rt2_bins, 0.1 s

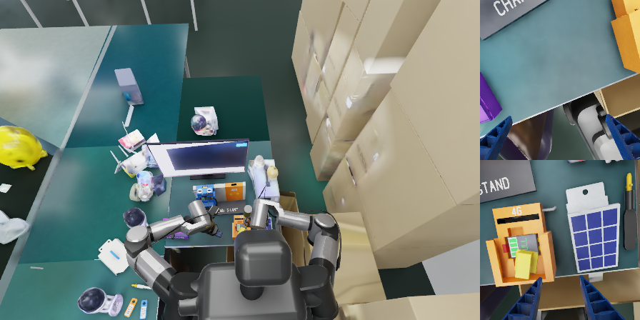R 350 -62 139, 15 3 -99, -13 -99 -5, 42. L 339 180 122, 10 -4 -99, -42 -91 -1, 100. Camera -94 36 1450, 55 -3 -83, -5 -100 0

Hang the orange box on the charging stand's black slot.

0 127 144 118 126 137 118 149 135 131 128 127 128 154 1
